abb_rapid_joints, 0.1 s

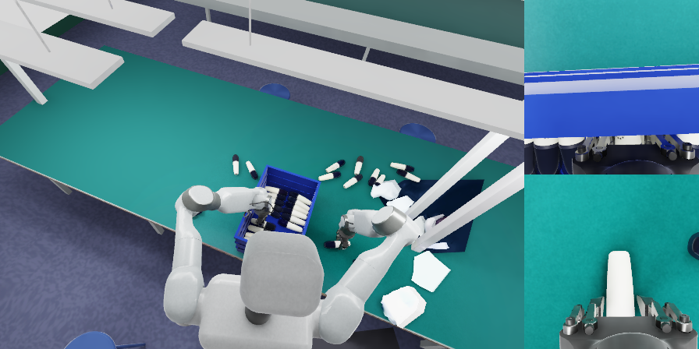R joints 47 52 -143 84 -136 0 27, 432 -397 15, 0 0 -100, -98 -18 0, 47. L joints -26 -79 98 -69 140 -27 -45, 500 14 32, -2 -7 -100, 96 -26 0, 34. Camera -108 1 1444, 55 3 -83, 9 -100 3
T_ROB_R: MoveAbsJ [47.1,52.3,-143.1,83.8,-136.2,-0.3,26.9], vmax, fine, tool0;
T_ROB_R: g_MoveTo 46.8;
T_ROB_L: MoveAbsJ [-25.9,-78.6,98.3,-69.0,139.6,-26.5,-45.0], vmax, fine, tool0;
T_ROB_L: g_MoveTo 33.7;

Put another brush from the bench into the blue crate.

T_ROB_R: MoveAbsJ [47.0,52.4,-143.0,84.0,-136.0,-0.1,26.8], vmax, fine, tool0;
T_ROB_R: g_MoveTo 20.3;
T_ROB_L: MoveAbsJ [-24.7,-78.9,98.2,-67.7,139.9,-26.2,-44.6], vmax, fine, tool0;
T_ROB_L: g_MoveTo 45.9;
